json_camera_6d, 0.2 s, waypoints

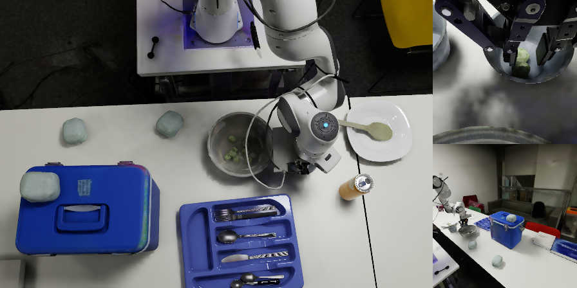R 262 52 1240, 1 27 96, 1 96 -27, 31. Camera 1248, -1 -28 -96
{"arm": {"position": [0.262, 0.052, 1.240], "rotation": [1.000, -0.016, -0.009, 0.013, 0.962, -0.274], "gripper": 0.031}}

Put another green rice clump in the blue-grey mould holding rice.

{"arm": {"position": [0.262, 0.033, 1.171], "rotation": [1.000, -0.011, -0.005, 0.009, 0.960, -0.279], "gripper": 0.045}}
